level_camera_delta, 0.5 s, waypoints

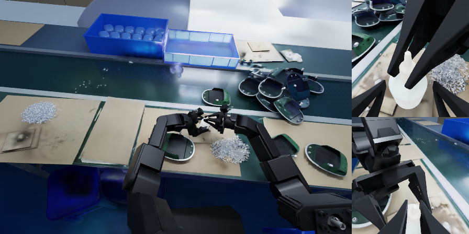R 178 626 433, -89 29 36, 38 0 93, 16. L 175 670 429, 89 40 21, 23 0 -97, 69. Camera 775, 4 82 57, 100 -5 0

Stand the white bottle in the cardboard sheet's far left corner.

R500500500500500500484 L500499502500500502501
